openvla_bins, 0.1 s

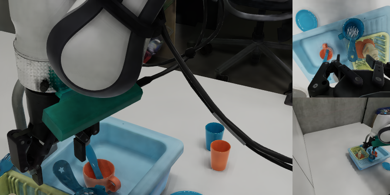R -133 109 726, -4 82 57, -72 37 -59, 76. Camera 645, 0 -85 -53

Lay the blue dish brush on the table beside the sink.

128 128 128 128 129 128 100
